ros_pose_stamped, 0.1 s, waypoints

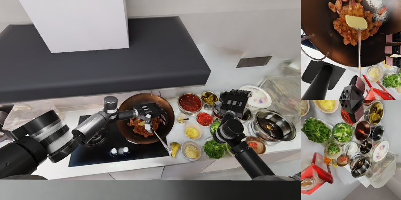R 625 -500 375, 77 12 -63, 13 -99 -3, 117, tips -37 85 167, 69 210 227, 65 238 202, 65 257 170. L 553 -25 283, -58 -75 -32, -71 26 66, 99, tips -30 -94 162, 18 -200 201, 10 -223 175, 10 -241 144. Base. Camera 112 -1 1132, 62 0 -79, 0 -100 0
right_pose: {position: {x: 0.6248, y: -0.5000, z: 0.3754}, orientation: {x: -0.900, y: -0.051, z: -0.430, w: 0.043}}
right_gripper: {position: 0.1170}
right_thumb: {thumb_x: -0.0373, thumb_y: 0.0846, thumb_z: 0.1667}
right_index: {index_x: 0.0688, index_y: 0.2104, index_z: 0.2269}
right_middle: {middle_x: 0.0651, middle_y: 0.2382, middle_z: 0.2022}
right_ring: {ring_x: 0.0648, ring_y: 0.2573, ring_z: 0.1698}
left_pose: {position: {x: 0.5527, y: -0.0251, z: 0.2827}, orientation: {x: 0.608, y: -0.541, z: 0.042, w: 0.580}}
left_gripper: {position: 0.0987}
left_thumb: {thumb_x: -0.0301, thumb_y: -0.0940, thumb_z: 0.1621}
left_index: {index_x: 0.0176, index_y: -0.2000, index_z: 0.2010}
left_middle: {middle_x: 0.0099, middle_y: -0.2235, middle_z: 0.1752}
left_ring: {ring_x: 0.0096, ring_y: -0.2412, ring_z: 0.1441}
base: {forward: 0.0000, left: 0.0000, turn_left: 0.000}

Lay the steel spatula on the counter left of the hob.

right_pose: {position: {x: 0.6249, y: -0.5000, z: 0.3738}, orientation: {x: -0.900, y: -0.051, z: -0.430, w: 0.043}}
right_thumb: {thumb_x: -0.0373, thumb_y: 0.0846, thumb_z: 0.1668}
right_index: {index_x: 0.0678, index_y: 0.2102, index_z: 0.2267}
right_middle: {middle_x: 0.0649, middle_y: 0.2381, middle_z: 0.2022}
right_ring: {ring_x: 0.0647, ring_y: 0.2573, ring_z: 0.1698}
left_pose: {position: {x: 0.5527, y: -0.0250, z: 0.2794}, orientation: {x: 0.605, y: -0.540, z: 0.044, w: 0.584}}
left_gripper: {position: 0.0983}
left_thumb: {thumb_x: -0.0302, thumb_y: -0.0939, thumb_z: 0.1622}
left_middle: {middle_x: 0.0090, middle_y: -0.2229, middle_z: 0.1749}
left_ring: {ring_x: 0.0088, ring_y: -0.2407, ring_z: 0.1438}
base: {forward: -0.0001, left: 0.0002, turn_left: 0.001}
